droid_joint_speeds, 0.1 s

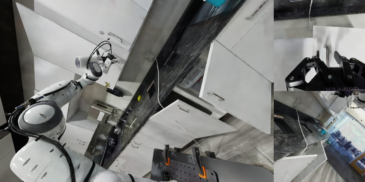R joints 10 11 1 -90 23 163 -26, 796 163 555, 84 29 -46, -32 95 1, 50. Camera 132 -454 406, 57 79 -21, 24 -40 -89

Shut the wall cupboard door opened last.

[0.00, 0.44, 0.02, 0.60, -0.02, -0.10, -0.01, 0.44]
